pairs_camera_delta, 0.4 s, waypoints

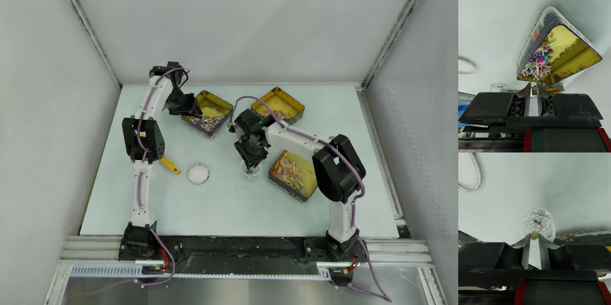R 80 48 993, -21 38 90, 81 -45 38, 20. L -124 -151 1081, 27 41 87, 10 -91 40, 13. Camera 951, -3 -51 -86

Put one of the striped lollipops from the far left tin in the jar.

R: position x=-3 y=+7 z=+13 rotation rx=-1.4 ry=+1.1 rz=-1.1 grip=-20 | L: position x=+10 y=-6 z=+6 rotation rx=+2.1 ry=+2.2 rz=-0.2 grip=-1
